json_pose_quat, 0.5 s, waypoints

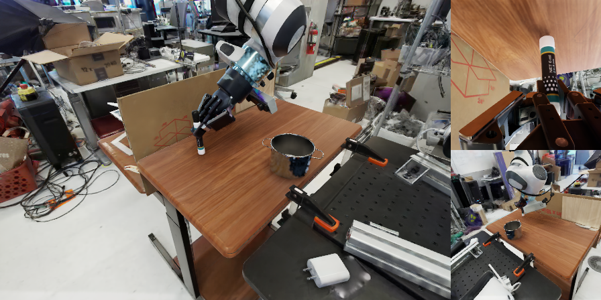R 600 200 76, 19 70 -69, -96 27 1, 16. Camera 199 449 347, 63 -52 -58, -65 -76 -2
{"arm": {"position": [0.600, 0.200, 0.076], "rotation": [0.314, -0.553, 0.733, 0.242], "gripper": 0.016}}

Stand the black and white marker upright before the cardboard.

{"arm": {"position": [0.607, 0.213, 0.067], "rotation": [0.329, -0.550, 0.726, 0.249], "gripper": 0.000}}
